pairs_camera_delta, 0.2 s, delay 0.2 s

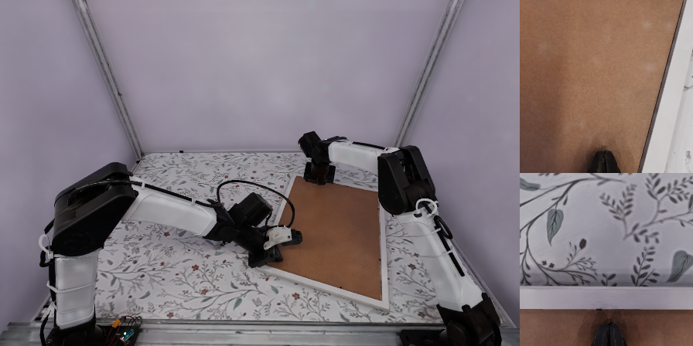R 222 31 937, 18 38 91, 95 16 -26, 0. L 51 238 691, 63 59 50, 0 65 -76, 0. Camera 650, -2 -77 -63

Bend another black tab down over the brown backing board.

R: position x=-5 y=-15 z=-1 rotation rx=+3.6 ry=+1.0 rz=+0.5 | L: position x=-10 y=+13 z=+5 rotation rx=-1.4 ry=-1.9 rz=+2.3
